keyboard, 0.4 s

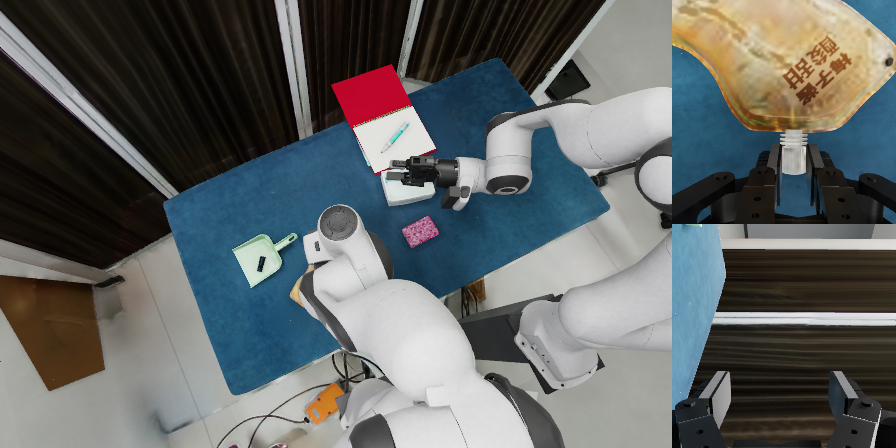R 143 961 433, -100 0 7, 0 -100 0, 60. L 32 1024 226, 9 100 4, -21 -2 98, 15. Camera 1135, 0 96 29, 100 0 0

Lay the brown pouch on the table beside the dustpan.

L> a5 r9 w13 e16 x15
